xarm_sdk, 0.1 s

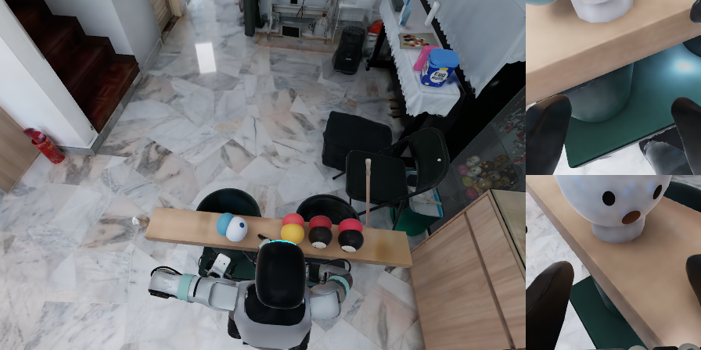R 240 80 814, 56 76 -33, 81 -59 0, 75. L 177 180 796, 80 -23 -56, -38 -91 -18, 68. Camera -145 27 1869, 57 3 -82, 7 -100 1
right.set_servo_cartesian([239.7, 80.1, 813.6, 179.2, -70.8, 54.6])
right.set_gripper_position(847)
left.set_servo_cartesian([177.0, 180.4, 795.6, -162.3, -54.0, -37.3])
left.set_gripper_position(773)

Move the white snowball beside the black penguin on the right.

right.set_servo_cartesian([236.5, 82.2, 815.6, 180.6, -71.3, 53.7])
right.set_gripper_position(850)
left.set_servo_cartesian([176.7, 180.3, 795.5, -162.3, -54.0, -37.4])
left.set_gripper_position(776)
